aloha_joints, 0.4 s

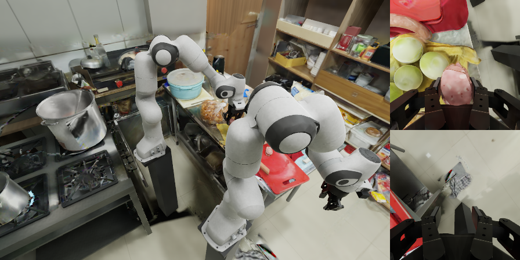R joints -35 -8 -3 -152 -1 145 -33, 328 -589 158, 0 0 -100, -77 -64 0, 48. L joints -15 7 -17 -133 1 139 39, 440 52 166, 0 -2 -100, -90 45 -1, 42. Camera -389 -502 976, 49 55 -67, 74 -67 0
[-0.265, 0.118, -0.293, -2.317, 0.024, 2.434, 0.673, 0.49, -0.614, -0.135, -0.060, -2.656, -0.012, 2.523, -0.574, 0.56]

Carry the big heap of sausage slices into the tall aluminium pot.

[-0.088, -0.341, -0.115, -2.643, -0.053, 2.300, 0.716, 0.49, -0.614, -0.135, -0.060, -2.656, -0.012, 2.523, -0.574, 0.56]
